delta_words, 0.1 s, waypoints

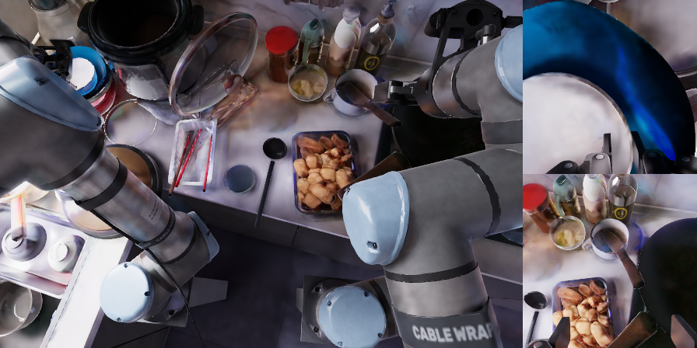R 238 480 306, 4 89 46, 100 0 -10, 88. L -611 780 561, -1 99 17, 8 17 -98, 21. Camera 904, -4 94 34, 100 5 0

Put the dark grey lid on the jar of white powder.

L up 15 near 5 cw 1 open 1
